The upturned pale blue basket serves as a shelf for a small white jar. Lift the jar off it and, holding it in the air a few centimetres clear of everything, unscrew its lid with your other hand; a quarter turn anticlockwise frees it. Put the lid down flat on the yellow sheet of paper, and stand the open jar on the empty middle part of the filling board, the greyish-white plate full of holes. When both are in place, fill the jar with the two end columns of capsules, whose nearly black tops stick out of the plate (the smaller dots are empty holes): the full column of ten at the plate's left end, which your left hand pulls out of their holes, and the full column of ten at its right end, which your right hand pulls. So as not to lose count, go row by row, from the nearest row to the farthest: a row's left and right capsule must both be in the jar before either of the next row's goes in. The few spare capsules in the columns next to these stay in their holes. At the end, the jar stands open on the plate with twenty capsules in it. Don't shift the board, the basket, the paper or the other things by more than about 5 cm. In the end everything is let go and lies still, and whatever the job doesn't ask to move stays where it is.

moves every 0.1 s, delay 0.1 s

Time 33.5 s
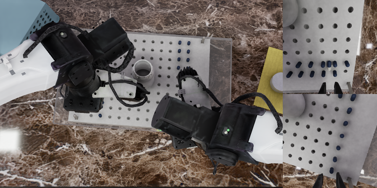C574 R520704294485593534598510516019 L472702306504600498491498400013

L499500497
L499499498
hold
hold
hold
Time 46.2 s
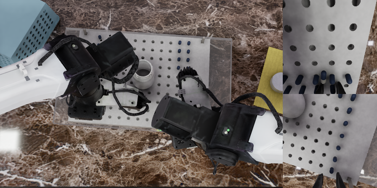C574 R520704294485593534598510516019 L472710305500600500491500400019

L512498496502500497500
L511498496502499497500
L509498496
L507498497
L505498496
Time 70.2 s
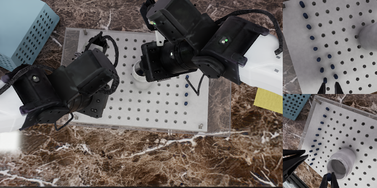C574 R499687318449584517584545531005 L474702310520592534593492465014

R500493500 L495508498499500504500
R501494500 L497504499
R500494500 L498501499
R500495499
R500496499 L499499499
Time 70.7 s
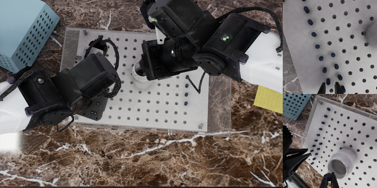C574 R499686318448584515583546532005 L472704310517593533594496465014

R500497499
R500497499
R500497500
R500497500 L501498500
R500497500 L501498500
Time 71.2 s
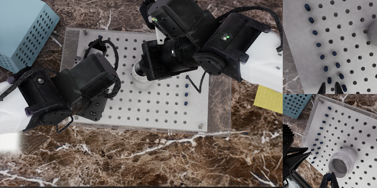C574 R499686318447584514583546532005 L472705309516593533594497465014

R500497500 L502498500
R500497500 L502498501
R500497500 L502498501
R500497500 L502498500
R500497500 L502498501
R500497500 L502498501
R500497500 L502498501
R500498500 L502498500
R500498500 L502498500
L501498500
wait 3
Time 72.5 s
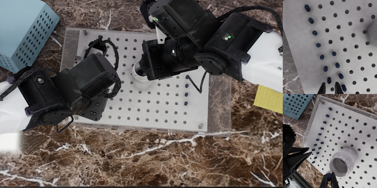C574 R499685318447584515582547532005 L472704309516593533594496465014

hold
R500506501500500499500 L500505500499500501500
R500512501499500498500 L499511499498500503500
R500515501498500497500 L498516498498500504500
R499519501497500497500 L497521498497500505500
R499518500497500497500 L497518498497500505500
R499518500498500497500 L497514499498500503500
R500518501498500497514 L498509499
R500519501498500497513 L498506500
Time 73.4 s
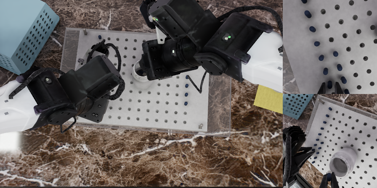C574 R499685318447584515582547532006 L471708309512594531594499465014

R499518500497500497510 L498506500
R499518500497500497500 L498507500
R500517500498500497500 L498506500
R500512501 L498506499
R500499500500500500500 L498505499
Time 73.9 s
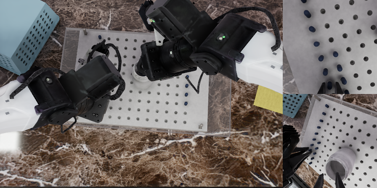C574 R499689318449585513584545531017 L472709309512594531594499465014

R500490500502500502500 L498504499
R505483501504501502500 L497503499499499501492
R509477502507503503500 L497503498499500501492
R526485499510509497500 L499490499501500498500
R543493497513514492500 L501477499503500494500
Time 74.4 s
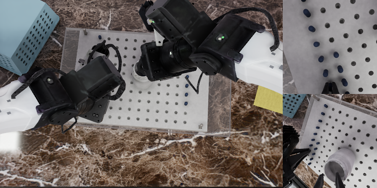C574 R500689318450585514584544531017 L471709309512594531594499465005

R553497486514518488500 L507451500507501486500
R555498479515520487500 L512425502510501478500
R539498473513516489500 L522417504508503475506
R525499474511512492500 L529424505505504475500
R516514484506509490500 L540445507497506479500
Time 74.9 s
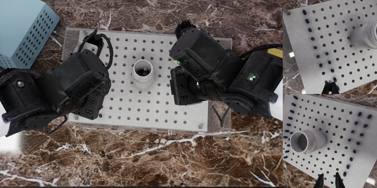C574 R516690308467588533594527523017 L476690309532587537591483463005

R514530490502508487500 L545461509491508481500
R514533494500507487500 L547473515488507483500
R514536494499506487500 L545482518486507485500
R513527493499504489500 L538491517486506489500
R511516494500503493500 L533495515487505490500
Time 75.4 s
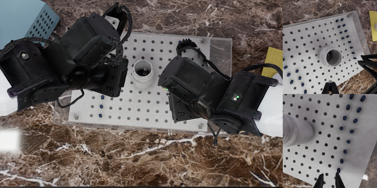C574 R519700305479592534597516518017 L491683315548584526585464461005

R508510496501502494500 L522500512490504493500
R508509496501502495500 L515503509492502496500
R508509497501502495500 L508500506495501497500
R508508497500502495500 L506494505497500497500
R507506497501502496500 L503489505499500497500
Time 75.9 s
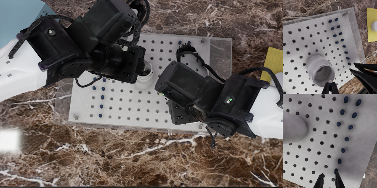C574 R519703305482593533598513517017 L498688317551585514582457463005

R507505497501502496500 L503486505500500496500
R507504498501502497500 L502487506500500497500
R507504498501501497500 L502487506500500497500
R506504498501501497500 L502487506500499497500
R504502498 L502489505
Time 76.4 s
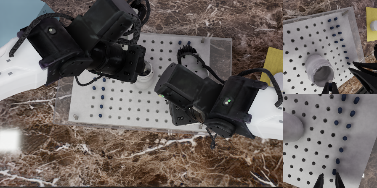C574 R520704304484593534598511516017 L499686318552584514582455463005

R502500499 L501494502
R503500499 L500498499
R503500499
R503500499 L500498500
R502500499 L500498500
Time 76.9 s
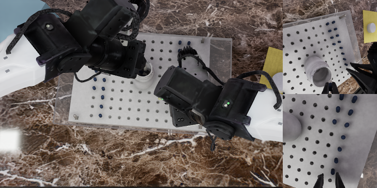C574 R521704304485592535598510516017 L499685319553584513581454464005

hold
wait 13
R501505500499500499500 L501504500500500501500
R502512499498500497500 L501510501499500502500
R503516498497500495500 L501514501498501503500
R503521497496500494500 L501517501498500503500
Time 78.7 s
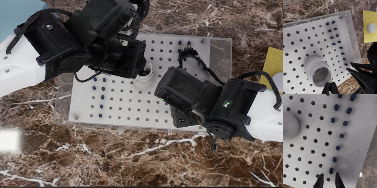C574 R521705304486593534598509516017 L499685319553584513581454464005

R503520498496500494500 L501517501498500503500
R502515499497500496500 L500517500497500503500
R500509499 L500517500498500503514
R499505499 L500516500498500503508
R499505499 L500516500498500503506
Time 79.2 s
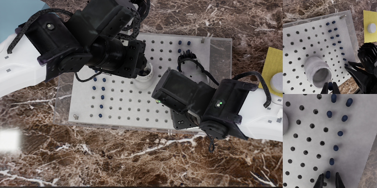C574 R522709303490594532599505516017 L499686319553584513581454464016

R499506499 L500516500498500503500
R499505499 L500514500498500503500
R499505499 L500509500
R499504500 L500504500
R499502500 L500494500501500499500
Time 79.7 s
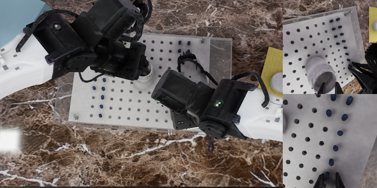C574 R522709303491594532599504516017 L499690319550586511583456465014

R499502500 L499487500502500497500
R498502499499500500488 L495480500505499497500
R498501499500500500488 L491474501507498497500
R497489500501499504493 L474481501512496503500
R498477501503500507500 L459491500515493509500
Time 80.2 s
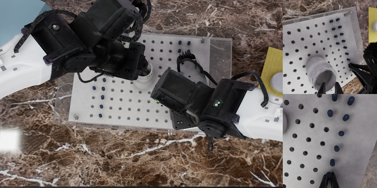C574 R522709303491594532599504516005 L498688319551585514583457465014

R492450502506499515500 L445499496518492514500
R485424502509498523500 L440502493520493517500
R476415504508495528506 L451503493518495515500
R470419505506492528500 L464502493516498513500
R461440509500488523500 L480515496510500513500
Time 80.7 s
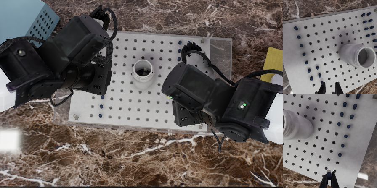C574 R519694303475590536596520518005 L479690316534589531591476467014

R457456514496484519500 L485529497504501514500
R457467522494483517500 L488533498501501513500
R459477526493483515500 L488536498500501513500
R466487524493485511500 L490528496500501511500
R471491523494486510500 L492517496501501508500
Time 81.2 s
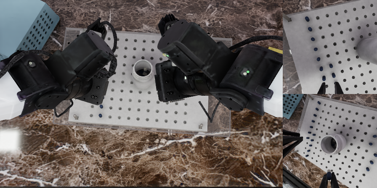C574 R504684313453585524587540527005 L474701315521592533594491467014

R480496517496489507500 L495510497501502505500
R487499514497492505500 L495509497501502505500
R493497509499494504500 L495510497501502504500
R494491506501495504500 L495510497500501505500
R495486504503496504500 L495508497500501504500
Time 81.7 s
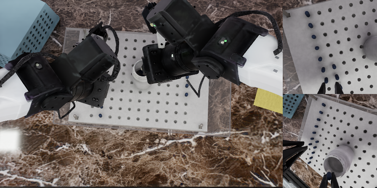C574 R500689317451586514585544529005 L474702315519592533594493467014

R495483504504497505500 L496506497501502504500
R496483505504498505500 L496504497501502503500
R496484505503498505500 L496503497501502503500
R496484505503498505500 L496504497501501503500
R496484505503498504500 L497502498
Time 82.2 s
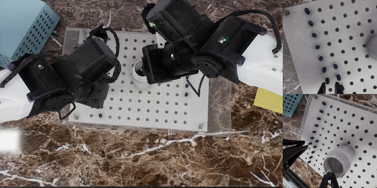C574 R500689317450586513584545530005 L473704315517593533594495466014

R496485505503499504500 L498501499
R497488503503499503500
R499493501
R500494500
R500494501
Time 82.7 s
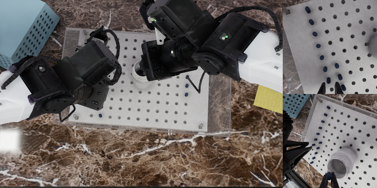C574 R499687318448584514583546532005 L473704315516593534594496466014

R500495501
R500496500
hold
hold
R501503499
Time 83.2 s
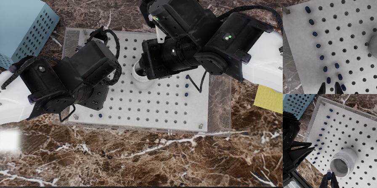C574 R498684318447583515582547533005 L473704315516593534594496466014

R501503499
R501503499
R501503499
R501503499
R501503499
R501503499
R501503499
R501503499
R501503499
R501502500
R500502500
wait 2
R500507500499500499500 L499506499499500501500
R500514500498500498500 L498512499498500502500
R500517500497500497500 L498517498497500504500
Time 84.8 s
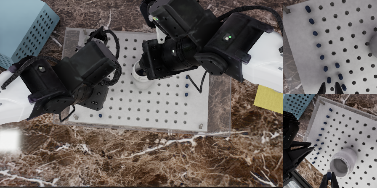C574 R499685318447583515582546533005 L472704314516593534594497466014

R500519500497500497500 L498520498496500505500
R499518501497500497500 L499517499497500504500
R499517501497500497500 L500511500
R499515501498500497514 L501504501
R499513501498500498513 L501502501
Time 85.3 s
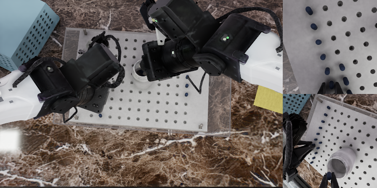C574 R499687318448584514583546532007 L471709314511595531594500466014

R499506501499500499510 L501502501
R500500501500500500500 L501502501
R504492502503502501500 L501502500500500500492
R508485503505503501500 L501502500500500500492
R524492502509509496500 L502489501502500497495
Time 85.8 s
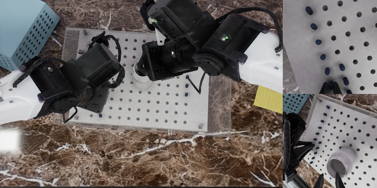C574 R499688318449585514583545532017 L471709314511595530594500466006

R539497502512514491500 L503477502504500494500
R550500496514518488500 L508451503507501486500
R551501491515520486500 L513425504511501479500
R538503488513516488500 L523417504509503474506
R524504485511512490500 L529423503506504474500
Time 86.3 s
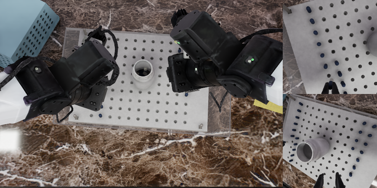C574 R516690313465588530593529523017 L473696314524590537593490465006

R515517491506509489500 L540445503497506477500
R512531495503507487500 L547462503491508480500
R510534498501506487500 L549473506487508481500
R510537498500505487500 L548483508485507483500
R508529497500504489500 L540493508485505486500
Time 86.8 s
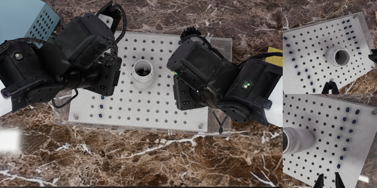C574 R520697310476591534596518519017 L488682316544584530586469460006

R506518498501503493500 L535496507486505488500
R503511499501503495500 L526500505489503492500
R503511499501502495500 L518502505491502494500
R503511499501502495500 L511499504494501495500
R502510499501502495500 L507495503496500496500
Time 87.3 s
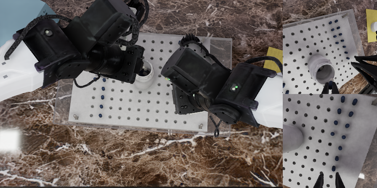C574 R521702309482593533598513517017 L498687318550585516582458462006

R502508499501502496500 L505490504498500496500
R502507499501502496500 L505487504499500495500
R502506500501502497500 L505488504500500495500
R502505500501501497500 L504489504500500496500
R502505499501501497500 L504489505500499496500
